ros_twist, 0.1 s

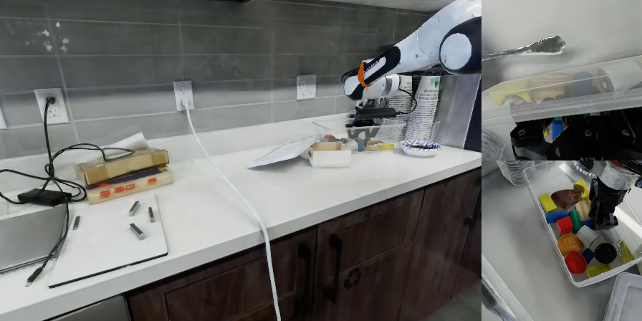R 761 -303 28, 11 -9 -99, 52 85 -2, 40. Camera 43 627 329, 85 -42 -32, -45 -89 -4

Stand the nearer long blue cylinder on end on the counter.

twist: {linear: {x: -0.003, y: -0.002, z: 0.005}, angular: {x: 0.00, y: 0.00, z: 0.00}}
gripper: {position: 0.039}
